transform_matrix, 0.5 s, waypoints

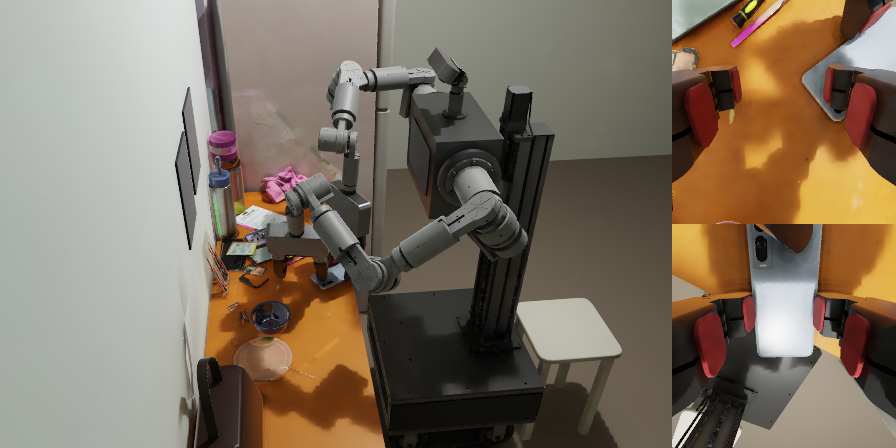R 311 -1 21, 7 3 -100, 45 -89 1, 77. L 445 20 34, -5 -46 -89, -98 20 -5, 106. Camera 493 1561 1273, -8 -82 -56, -99 10 0
right matrix: 0.889 0.454 0.066 0.311 0.453 -0.891 0.027 -0.001 0.071 0.006 -0.997 0.021; gripper: 0.077
left matrix: -0.203 -0.978 -0.049 0.445 -0.865 0.203 -0.459 0.020 0.459 -0.051 -0.887 0.034; gripper: 0.106

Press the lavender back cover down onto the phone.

right matrix: 0.888 0.456 0.062 0.309 0.455 -0.890 0.032 -0.001 0.070 0.000 -0.998 0.021; gripper: 0.106
left matrix: -0.204 -0.978 -0.054 0.445 -0.867 0.206 -0.454 0.021 0.455 -0.046 -0.890 0.035
